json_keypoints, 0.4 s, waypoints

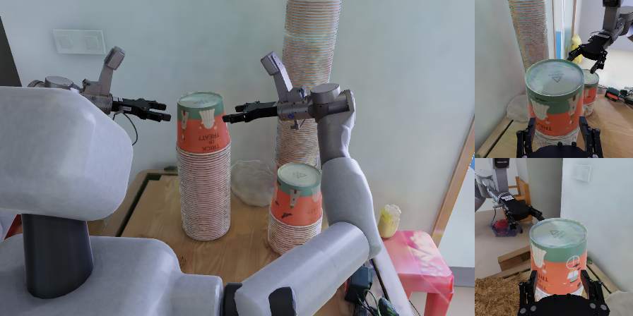R 601 -169 439, 36 89 -29, 92 -38 0, 70. L 602 23 437, 36 -89 -29, -92 -38 0, 70. Camera -281 -222 810, 86 4 -50, 5 -100 1
{"right": {"points": [557.2, -275.2, 473.4, 559.2, -151.8, 438.9, 642.6, -186.1, 439.0]}, "left": {"points": [558.2, 129.7, 471.2, 560.3, 6.4, 436.4, 643.7, 40.6, 436.7]}}

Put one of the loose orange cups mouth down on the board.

{"right": {"points": [566.5, -256.8, 469.5, 568.2, -133.4, 435.0, 651.7, -167.5, 435.0]}, "left": {"points": [563.5, 109.9, 470.7, 566.5, -13.6, 436.4, 649.7, 21.2, 436.7]}}
